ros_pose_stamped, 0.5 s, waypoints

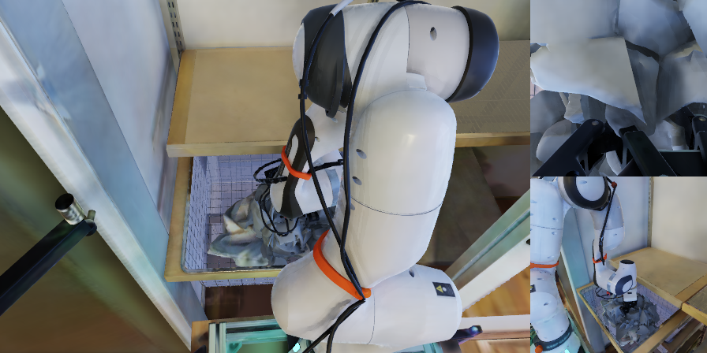R 372 -8 -193, -1 1 -100, 99 15 0, 43. Camera -155 154 704, 60 -6 -80, -10 -100 0
pose: {position: {x: 0.3722, y: -0.0077, z: -0.1934}, orientation: {x: -0.652, y: -0.758, z: 0.000, w: 0.004}}
gripper: {position: 0.0433}

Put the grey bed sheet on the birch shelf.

pose: {position: {x: 0.3024, y: 0.0144, z: -0.0215}, orientation: {x: -0.649, y: -0.758, z: 0.043, w: 0.058}}
gripper: {position: 0.0032}
